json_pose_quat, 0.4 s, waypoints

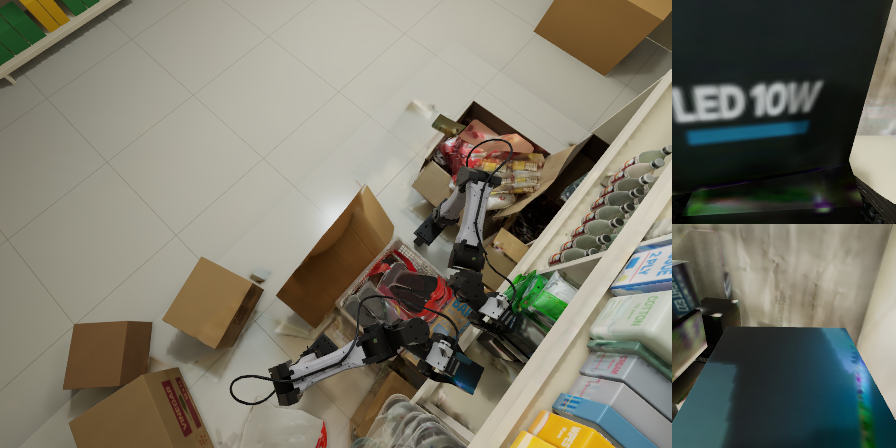R 280 -85 730, 97 20 -13, 20 -98 2, 65. L 327 97 678, 99 -1 -13, -2 -100 -3, 60. Camera -10 -227 1640, -21 22 -95, 73 69 0
{"right": {"position": [0.280, -0.085, 0.730], "rotation": [0.062, -0.748, -0.082, -0.656], "gripper": 0.065}, "left": {"position": [0.327, 0.097, 0.678], "rotation": [0.004, -0.753, 0.015, -0.658], "gripper": 0.060}}

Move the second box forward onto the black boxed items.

{"right": {"rotation": [0.061, -0.748, -0.081, -0.656], "gripper": 0.060}, "left": {"position": [0.224, 0.114, 0.728], "rotation": [-0.025, -0.749, 0.044, -0.660], "gripper": 0.055}}
